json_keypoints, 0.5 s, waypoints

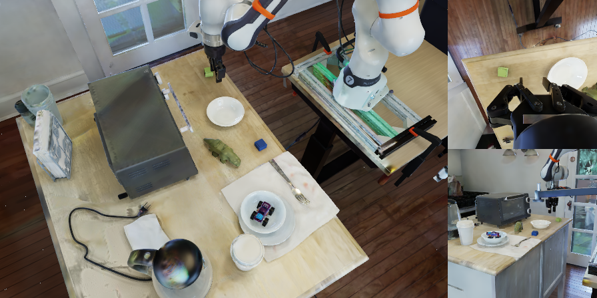R 430 -299 93, -2 -1 -100, 21 98 -1, 57. Camera 898 475 1015, -29 -45 -85, -84 54 1
{"arm": {"points": [431.8, -298.3, 212.7, 421.7, -336.4, 93.0, 437.9, -261.6, 92.3]}}

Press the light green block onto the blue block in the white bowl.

{"arm": {"points": [415.9, -370.7, 198.7, 403.4, -406.6, 78.6, 427.0, -334.0, 78.7]}}
